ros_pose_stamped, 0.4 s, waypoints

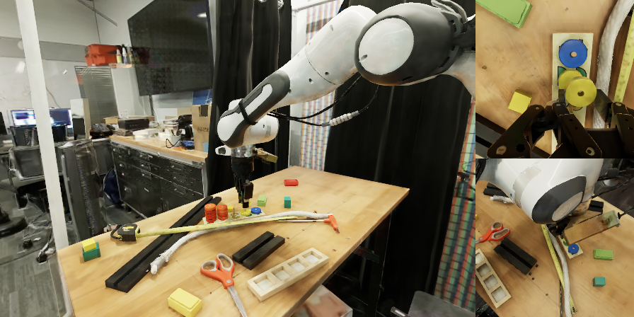R 686 -54 61, 0 0 -100, -90 44 0, 35. Camera 130 478 406, 71 -66 -24, -69 -73 -4
pose: {position: {x: 0.6856, y: -0.0543, z: 0.0608}, orientation: {x: 0.528, y: -0.849, z: 0.001, w: 0.001}}
gripper: {position: 0.0354}

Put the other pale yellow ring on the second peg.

pose: {position: {x: 0.6871, y: -0.0547, z: 0.0559}, orientation: {x: 0.528, y: -0.849, z: 0.001, w: 0.002}}
gripper: {position: 0.0157}
